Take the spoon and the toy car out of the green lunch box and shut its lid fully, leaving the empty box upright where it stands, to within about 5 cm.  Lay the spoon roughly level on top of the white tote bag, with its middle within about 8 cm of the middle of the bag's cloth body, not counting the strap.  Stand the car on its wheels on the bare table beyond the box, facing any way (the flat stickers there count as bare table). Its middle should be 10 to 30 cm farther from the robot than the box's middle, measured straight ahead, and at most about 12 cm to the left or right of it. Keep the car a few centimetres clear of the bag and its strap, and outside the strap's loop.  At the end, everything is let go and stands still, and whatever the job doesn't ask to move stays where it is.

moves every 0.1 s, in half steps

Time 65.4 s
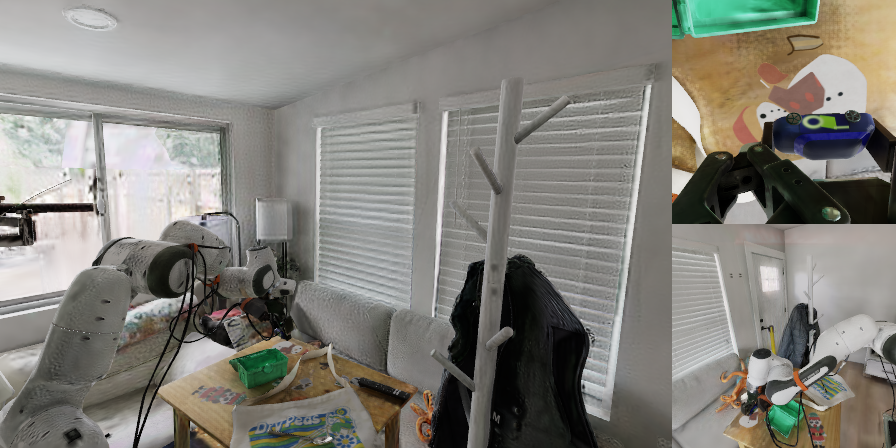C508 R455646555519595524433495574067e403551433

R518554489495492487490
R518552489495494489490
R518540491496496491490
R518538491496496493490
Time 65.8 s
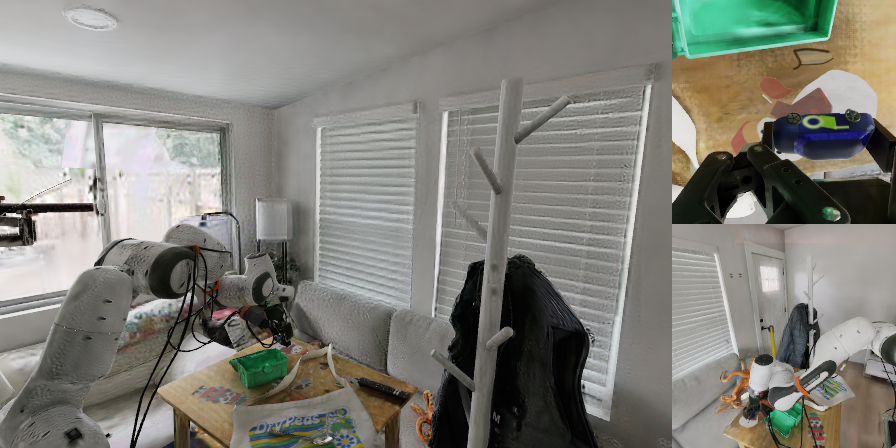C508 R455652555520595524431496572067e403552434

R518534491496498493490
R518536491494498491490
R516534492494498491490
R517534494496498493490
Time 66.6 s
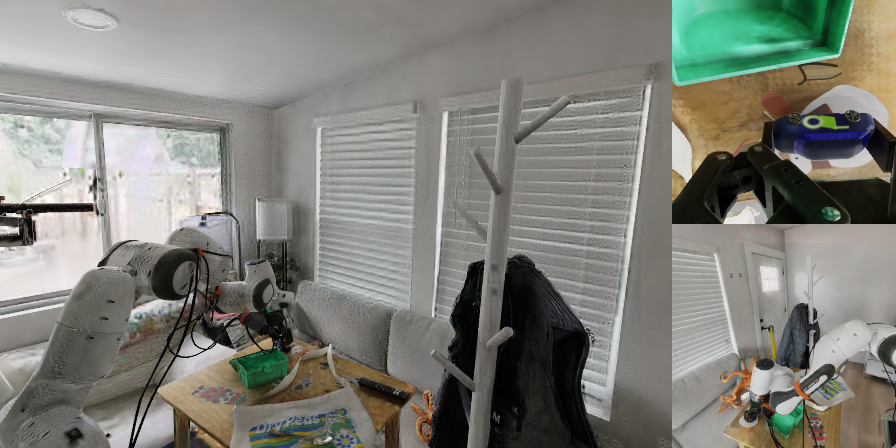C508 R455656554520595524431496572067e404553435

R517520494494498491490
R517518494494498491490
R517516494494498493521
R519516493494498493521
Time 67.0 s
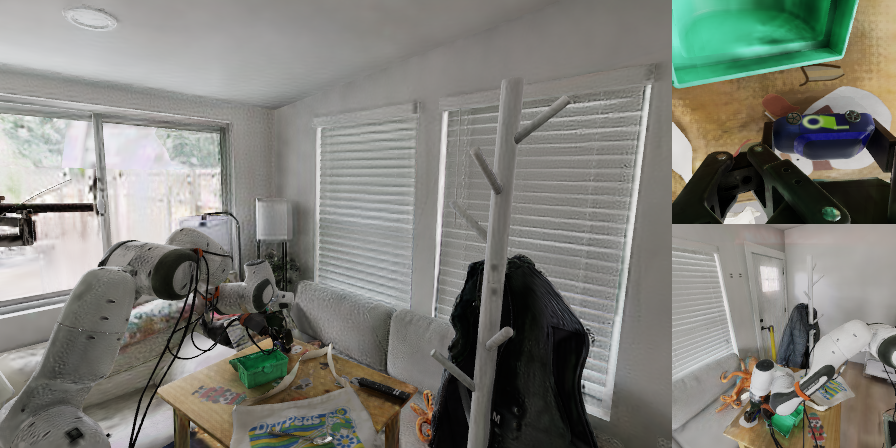C508 R456657554521595523431498572071e404553435

R515514494497498495521
R510510497497498497513
R504506501
hold
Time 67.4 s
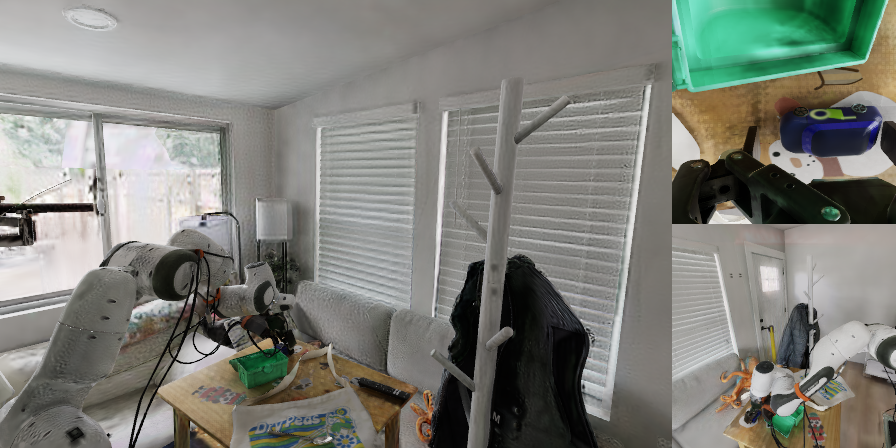C508 R457659553523595522430500571088e404553436

R501498504
R501498504
R503498503
R503498503
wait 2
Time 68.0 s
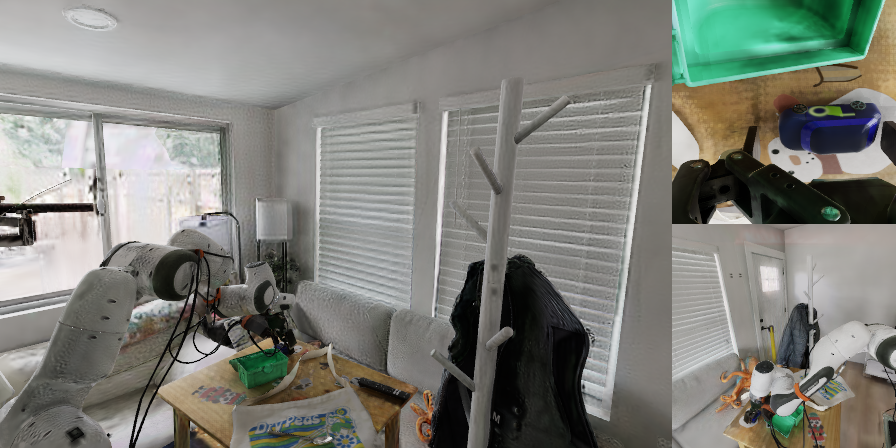C508 R458659553523595522430500571088e404553436

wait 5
R499452498499510496500
R499406498499518490500
R496366491498528486500
R486342479496532485500
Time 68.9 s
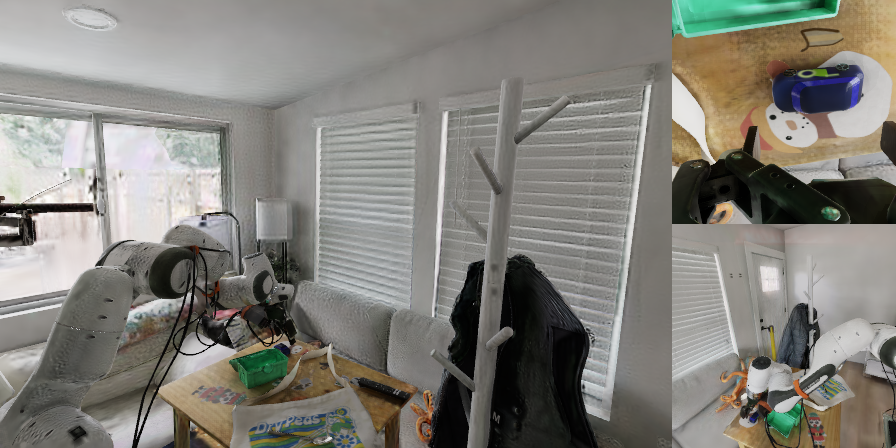C508 R459648556529593522436502577088e401552435

R474366463495540481500
R469400452494546479500
R466444447494550477500
R466472447494550477500
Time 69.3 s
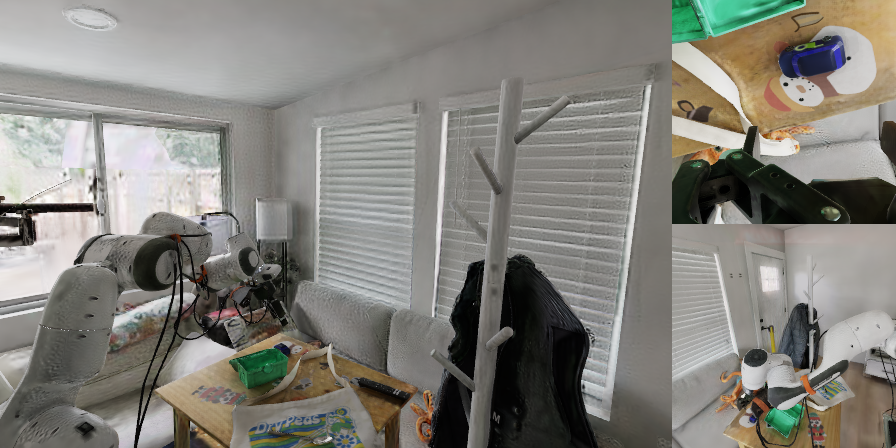C508 R454632552543590513455509589088e395548432

R465486443494550477460
R464490441496552476460
R462490440496552476460
R459488438496552476460
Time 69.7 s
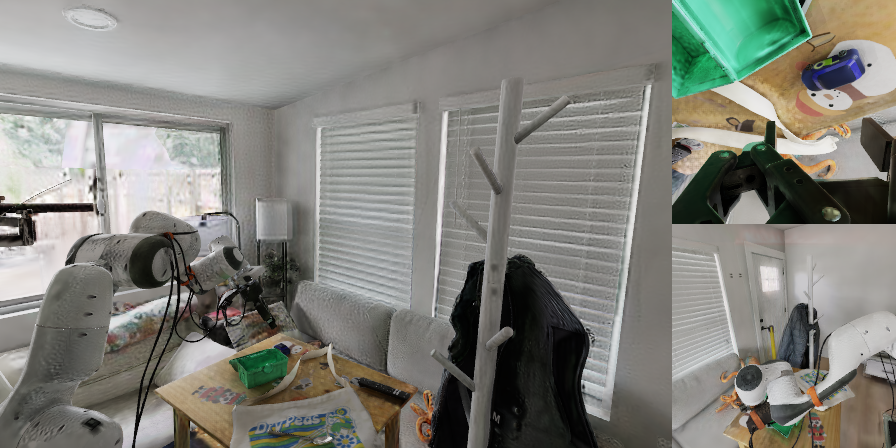C508 R448632546554584499480514597059e390548433

R460488440497552474463
R460490442497552474473
R461492446497552474483
R462496448495550474494
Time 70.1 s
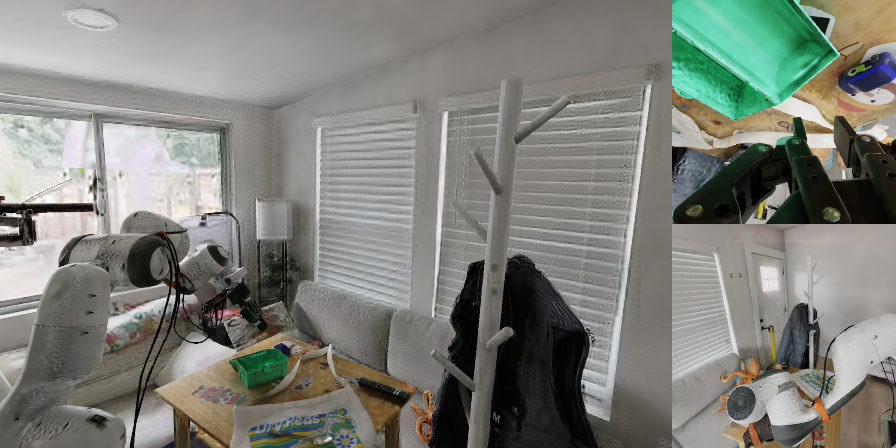C508 R441631538562577484507515599026e386549435

R462496450495550474500
R461496452495550474500
R461496454495552472500
R459496455495552472500
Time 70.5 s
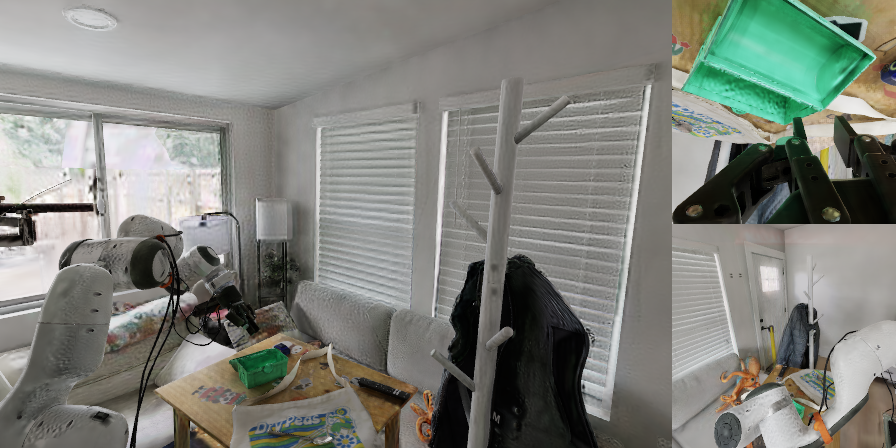C508 R435631531565568467533514593026e383552440

R457496455495552474500
R455498456495552474500
R453498454496552476500
R447500454497552480500
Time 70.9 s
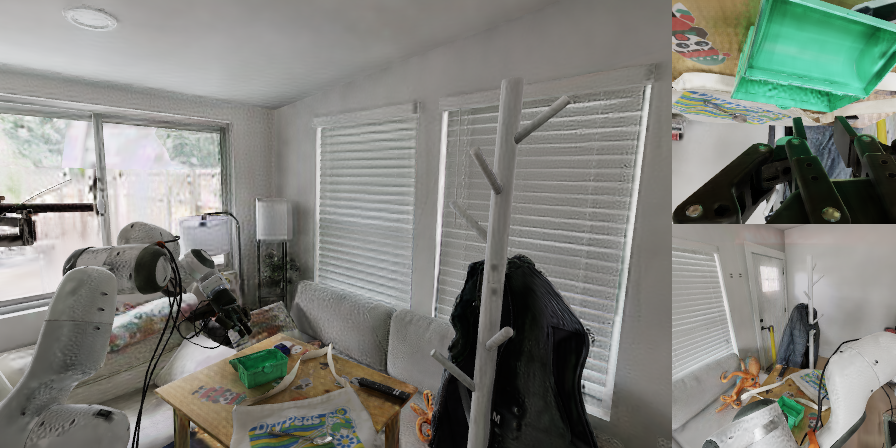C508 R430631524565558450557507582027e380557446

R447506456497554482500
R448512460497554482500
R454524466491544482500
R460534475488532485500
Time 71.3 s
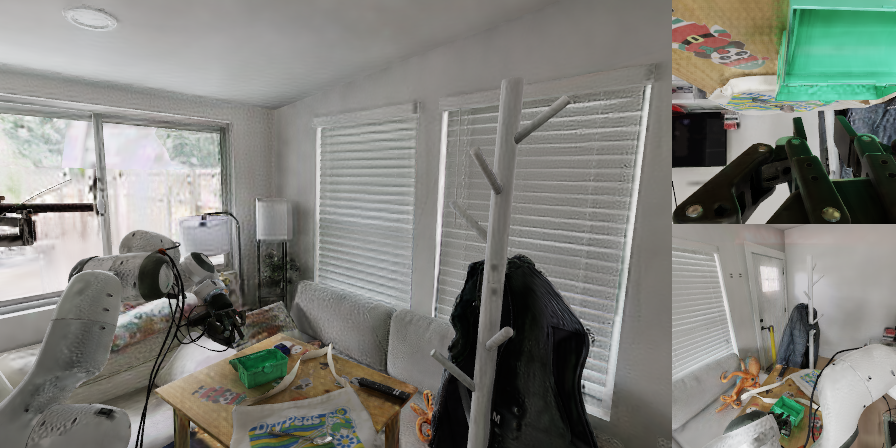C508 R425633519559550436574500568027e378564453

R466536480486522487500
R471534485488516493500
R476526488489512497500
R481520490489510499500
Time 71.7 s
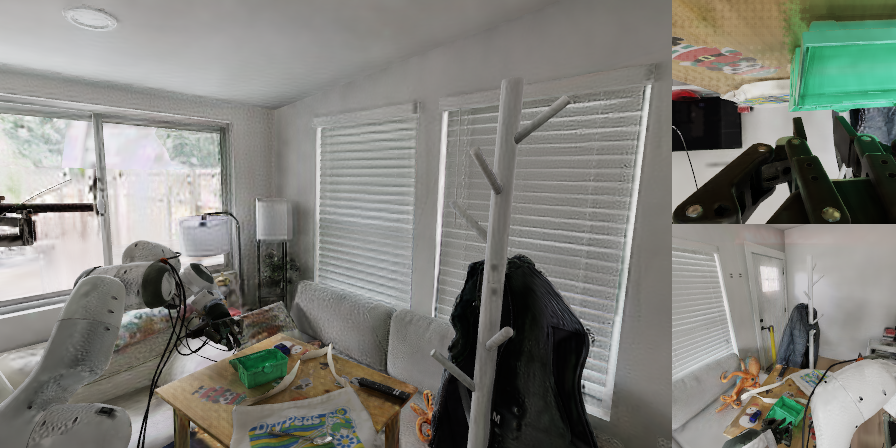C508 R423638518558542431577498564027e376571458

R483514490492508500500
R483514490492506500500
R485512489492506500500
R485512489491506498500
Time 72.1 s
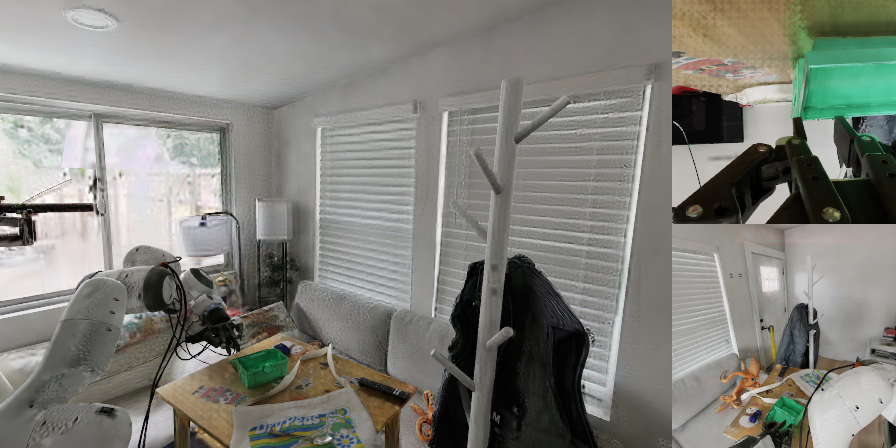C508 R423642518559540429577498563027e376574460

R487506489492506500500
R487502491494506500500
R489496490494506502500
R489492490496506501500
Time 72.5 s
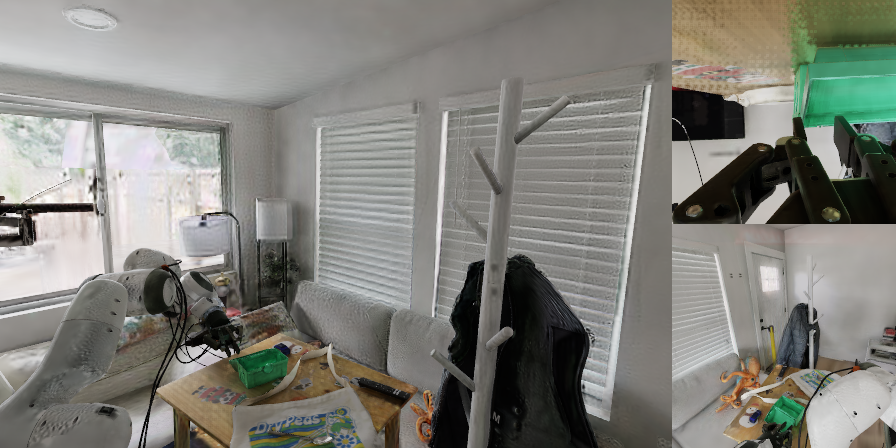C508 R422643518559538429578498563027e375576461

R489492490497506503500
R489492490497504503500
R490496492497504503500
R490500492
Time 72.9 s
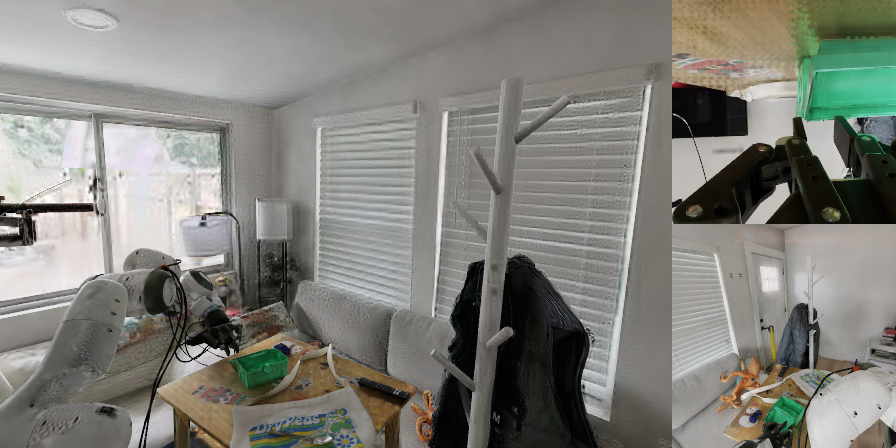C508 R422642518558537428578498562027e375576461

R493502496
R497502497
hold
hold
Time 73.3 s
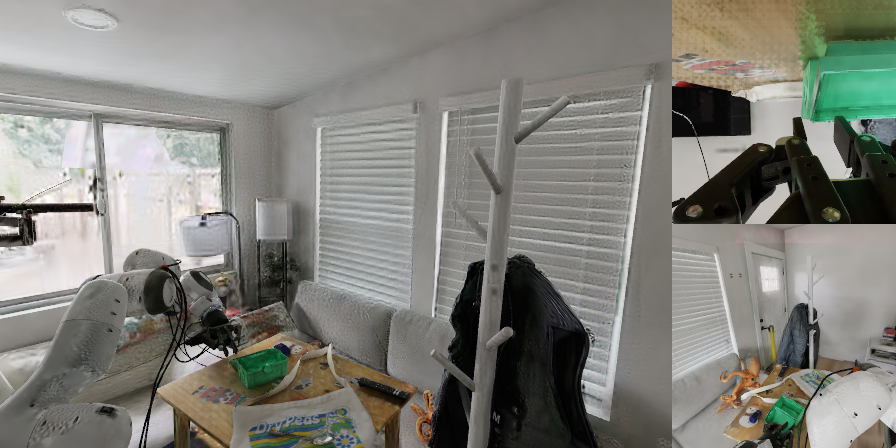C508 R421642517557537427579500561027e375576461

hold
hold
hold
R499510498495498497500
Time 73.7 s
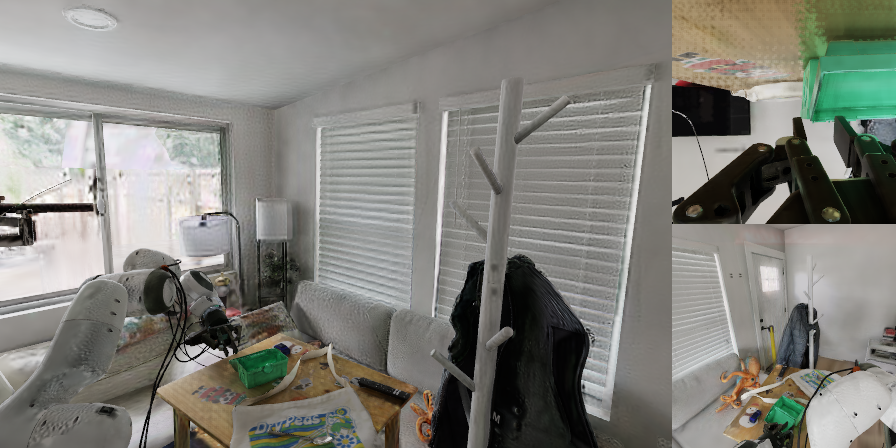C508 R421642517557537427579500561027e375576461

R499516496490496494500
R499518496490496492500
R501520498492496492500
R504516501494496491500
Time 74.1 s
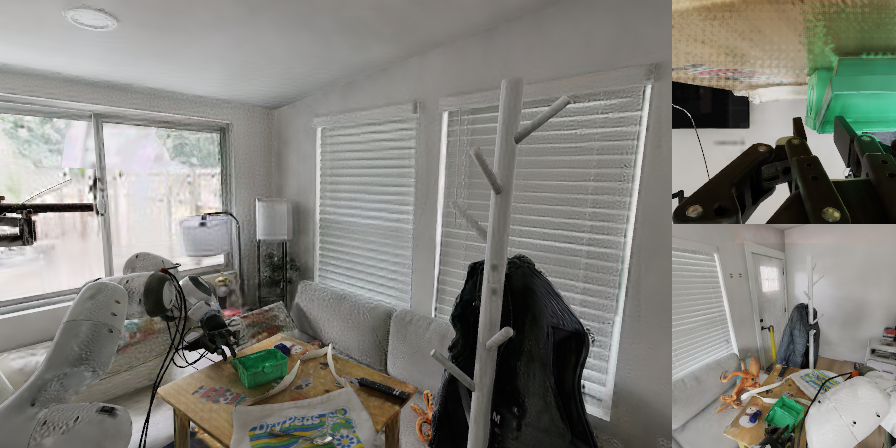C508 R420646516557534425579502562027e374578462

R507510502496496493500
R509508504498496492500
R509510504498498494500
R510508506500498494500
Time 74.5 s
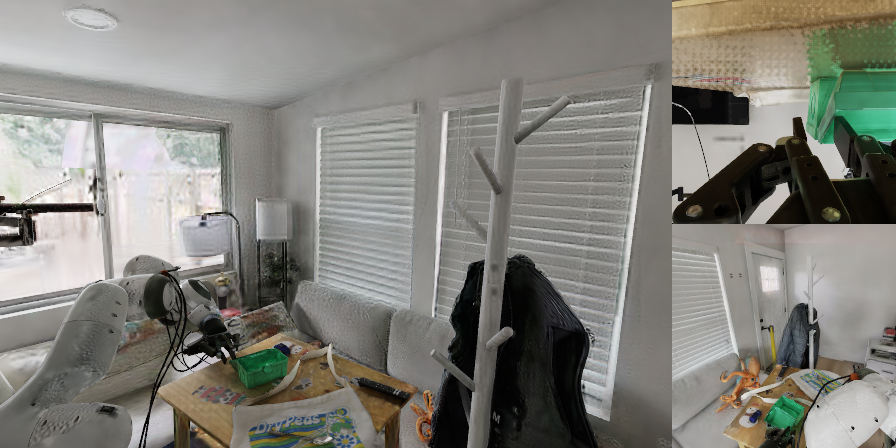C508 R420648515558532425579503562027e374580463

R508506506500498494500
R508502506500496494500
R508500506500496494500
R508498506503496495500
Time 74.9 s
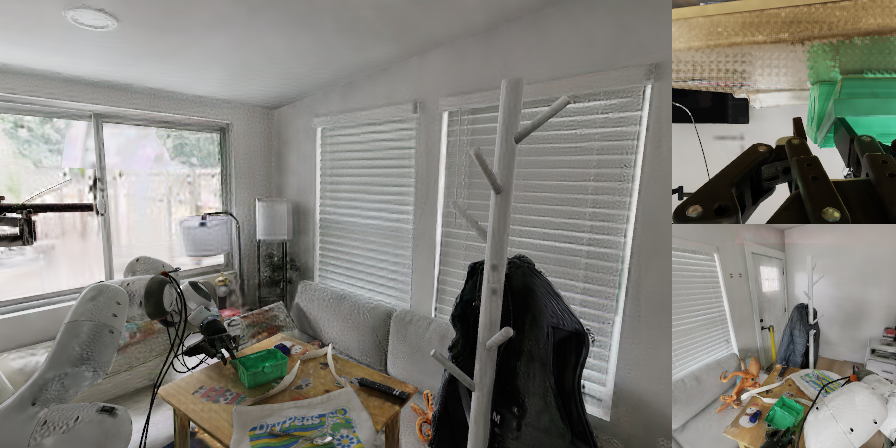C508 R420649516558532425579503562027e374581463

R508496506503498495474
R508498506503498495474
R507498504501498496477
R505500503501498498488
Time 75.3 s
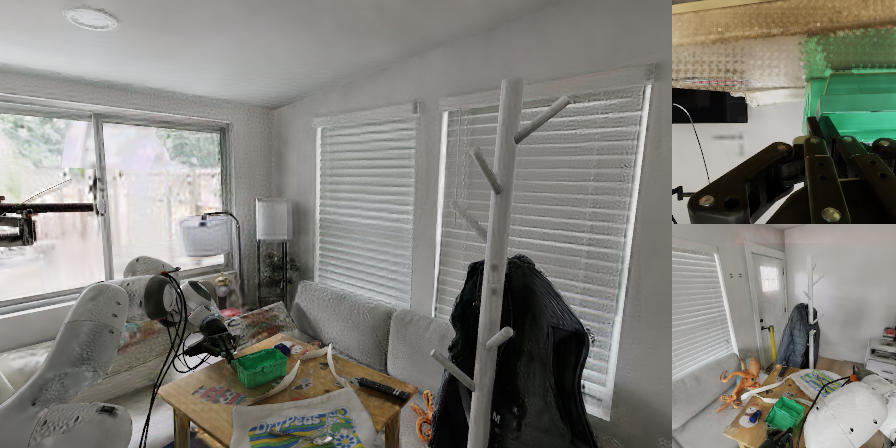C508 R421648516559531425578501562006e374581463

R502502501501498498495
R501502502501498498495
R501502502500498500495
hold
